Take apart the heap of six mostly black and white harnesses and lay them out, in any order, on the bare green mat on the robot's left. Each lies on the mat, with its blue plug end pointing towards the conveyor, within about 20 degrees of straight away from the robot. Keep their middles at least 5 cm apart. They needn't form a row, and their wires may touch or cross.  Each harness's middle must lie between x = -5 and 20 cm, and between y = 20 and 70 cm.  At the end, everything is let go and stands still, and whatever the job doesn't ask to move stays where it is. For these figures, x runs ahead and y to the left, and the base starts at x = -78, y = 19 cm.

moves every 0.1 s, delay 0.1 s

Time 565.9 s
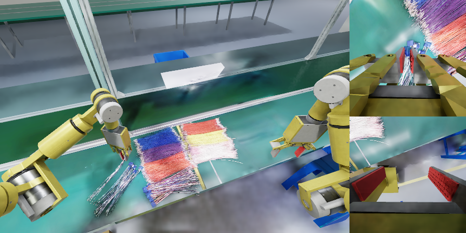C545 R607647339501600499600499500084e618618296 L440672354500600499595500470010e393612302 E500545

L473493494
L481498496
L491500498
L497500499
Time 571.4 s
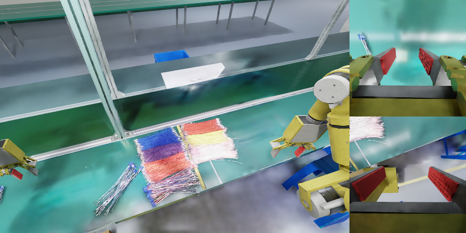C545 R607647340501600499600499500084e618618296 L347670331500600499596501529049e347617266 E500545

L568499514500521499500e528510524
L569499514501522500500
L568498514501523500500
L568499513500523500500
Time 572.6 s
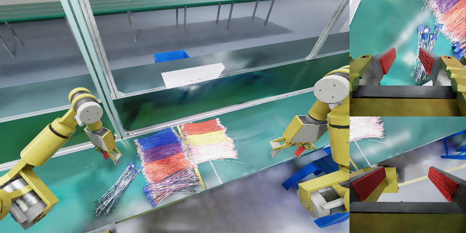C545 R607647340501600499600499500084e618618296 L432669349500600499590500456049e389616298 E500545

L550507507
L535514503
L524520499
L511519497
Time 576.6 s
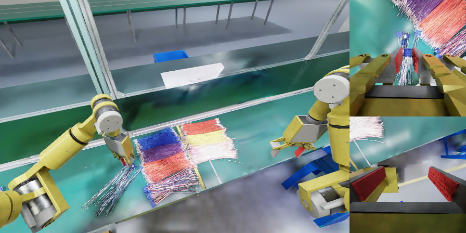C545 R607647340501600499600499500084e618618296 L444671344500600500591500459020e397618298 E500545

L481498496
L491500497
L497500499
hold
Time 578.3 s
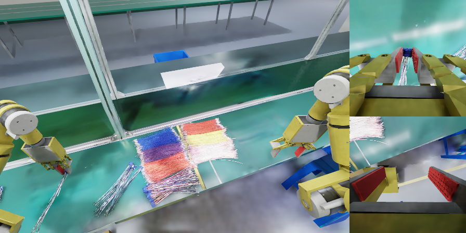C545 R607647340501600499600499500084e618618296 L379669334500600500598500518020e363624275 E500545

L435500491499482500500
L435500491499484500500
L434500492500487500500
L434501491500490500500
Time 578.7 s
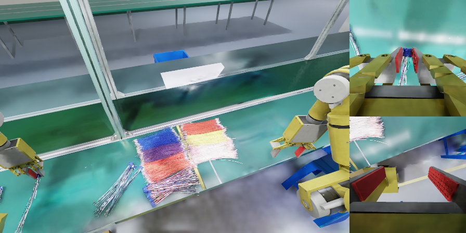C545 R607647340501600499600499500084e618618296 L352669330500600500591500541020e354622268 E500545

L440510493500494501500
L446518496e486493488
L461527498
L473533501
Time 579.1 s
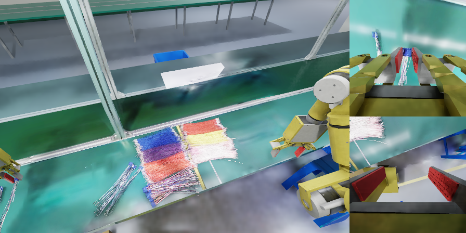C545 R607647340501600499600499500084e618618296 L328675328500600500588500547020e346618262 E500545

L485531502
L492527502
L497520502
L499514501
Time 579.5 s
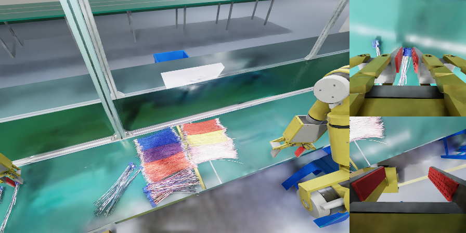C545 R607647340501600499600499500084e618618296 L322687329500600500588500548020e346618261 E500545

L500506501500500500514
L500502500500500500513
L500500500500500500510
hold
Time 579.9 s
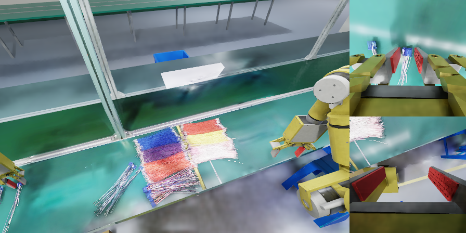C545 R607647340501600499600499500084e618618296 L322689329500600500588500548031e346619261 E500545

hold
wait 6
L501490500
L501480500
L511467503
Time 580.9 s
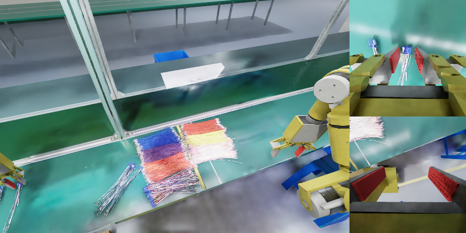C545 R607647340501600499600499500084e618618296 L322687329500600499588501548031e347618261 E500545

L521458505
L538465511501502500518
L553475514501505500519
L562487514500510500514
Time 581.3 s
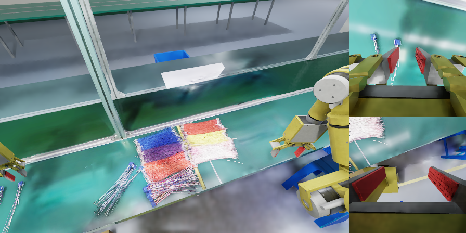C545 R607647340501600499600499500084e618618296 L334672332500600499588501547041e348618266 E500545

L564495514500513499500
L565498513500516499500
L564499514501518500500
L564499514501519500500
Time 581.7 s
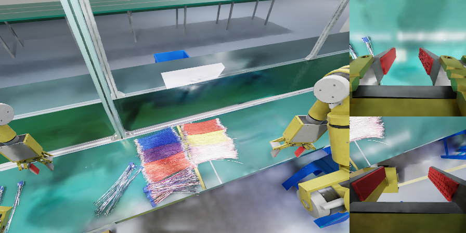C545 R607647340501600499600499500084e618618296 L361670338500600499596500528049e357620274 E500545

L565498513500521500500
L564497513500521500500
L564498514500521500500e533499524
L564498514500519500500e536498524
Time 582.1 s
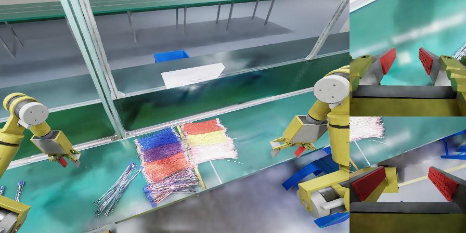C545 R607647340501600499600499500084e618618296 L388669343500600500600500498049e368621284 E500545

L565498513500518499500
L565498513500515499500
L565497513500512500500
L562498512500508500500
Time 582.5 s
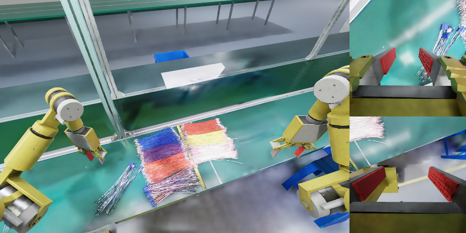C545 R607647340501600499600499500084e618618296 L415669349500600499597500474049e383619293 E500545

L559500512500504500500
L551504509
L545507506
L532514502
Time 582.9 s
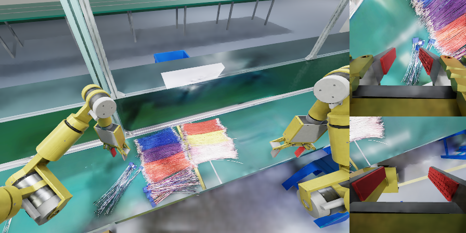C545 R607647339501600499600499500084e618618296 L438670354500600499595500469049e397615300 E500545

L521520499
L509519497
L502515496e493504497
L500508498e492501500
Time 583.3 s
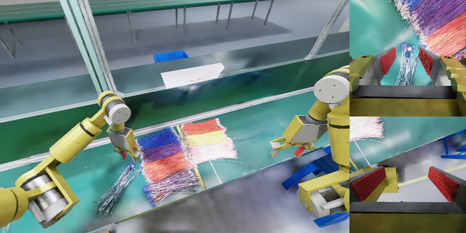C545 R607647340501600499600499500084e618618296 L446677354500600499595499469049e402616299 E500545

L498502500
hold
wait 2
L498505494500501500495
L495509487500501500495
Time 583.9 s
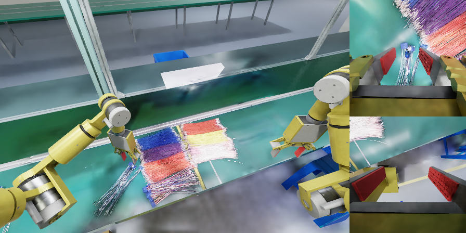C545 R607647339501600499600499500084e618618296 L445679353500600499595500468049e400616299 E500545

L495512486500501500492
L495513488500501500492
L497514492500500500492
L498514496500500500492
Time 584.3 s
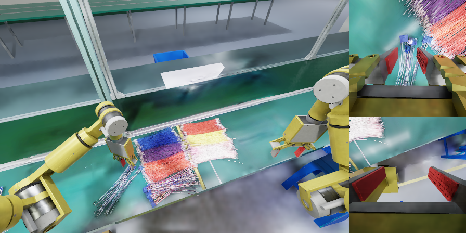C545 R607647340501600499600499500084e618618296 L444683348500600499594500467037e398620295 E500545

L499512498500500500492
L500510499500500500492
L500508499500500500493
L500506500
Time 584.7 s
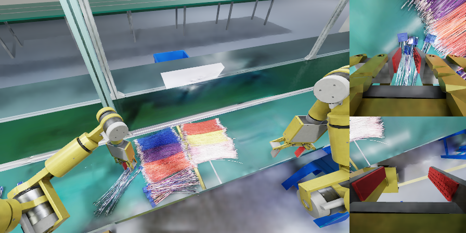C545 R607647340501600499600499500084e618618296 L444688348500600500595499468026e397622293 E500545

L500503500500501500495
L500501500500501500492
L499500500500500500492
L500500500500500500492
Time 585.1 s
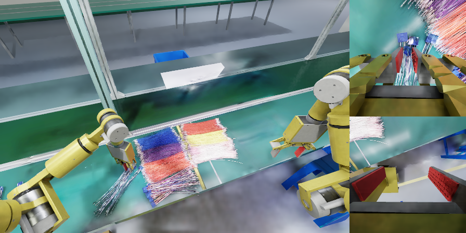C545 R607647340501600499600499500084e618618296 L443689348500600500594500467017e397623293 E500545

L500500500500500500494
L500500500500500500495
L500500500500500500495
L500500500500500500495
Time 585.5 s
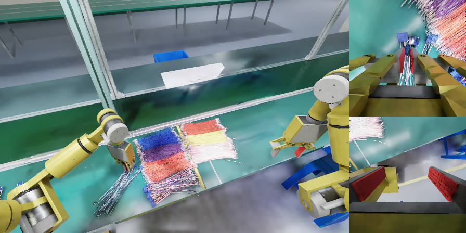C545 R607647340501600499600499500084e618618296 L443689348500600500594500467010e397623293 E500545

L500500500500500500495
L500500500500500500495
L500500500500500500495
L500500500500500500495
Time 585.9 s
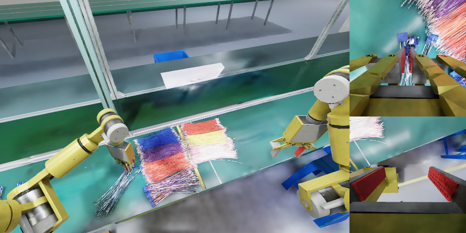C545 R607647340501600499600499500084e618618296 L443689348500600500594500467007e397623293 E500545

L500500500500500500506
hold
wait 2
L500494500
L499487501
